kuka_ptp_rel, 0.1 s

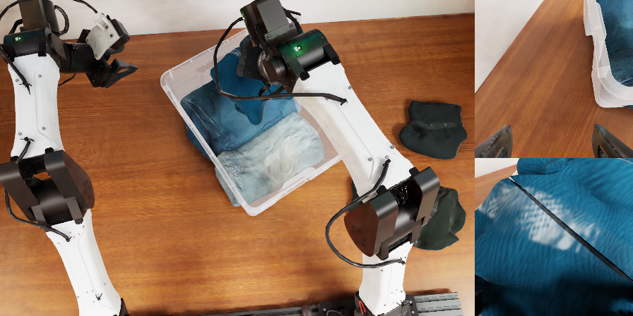R joints 24 117 121 -61 13 36, 485 -80 236, 55 0 -83, -23 -96 -15, 79. L joints 8 140 140 -65 45 63, 564 221 176, 39 -65 -65, -88 -46 -7, 56. Camera 39 20 903, 35 -3 -94, -8 -100 0

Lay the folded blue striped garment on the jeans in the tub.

R: PTP_REL {A1 1.18, A2 1.51, A3 2.14, A4 -0.99, A5 0.76, A6 2.00}
R: GRIP(40.3)
L: GRIP(55.3)
